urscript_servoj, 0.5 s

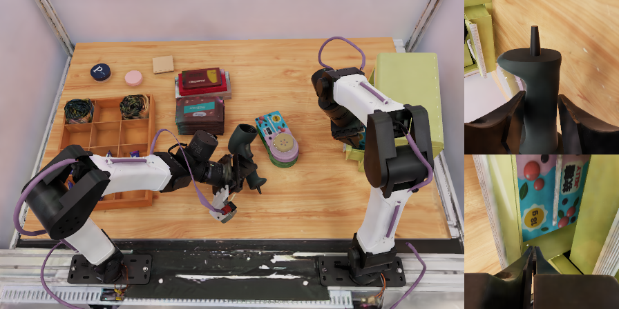R joints 12 109 79 -61 33 19, 322 -324 79, 10 -54 -84, -14 -84 52, 1. L joints -46 93 41 8 33 113, 237 -36 75, 2 -81 -58, -11 58 -81, 35. Camera -187 -27 936, 48 3 -88, 1 -100 -3
servoj([0.2073, 1.8993, 1.3873, -1.0720, 0.5840, 0.3245]) # right
rq_move(251) # right
servoj([-0.8012, 1.6246, 0.7193, 0.1334, 0.5803, 1.9693]) # left
rq_move(153) # left

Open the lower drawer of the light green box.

servoj([0.1734, 1.8343, 1.3922, -0.9979, 0.2616, 0.3186]) # right
rq_move(247) # right
rq_move(255) # left
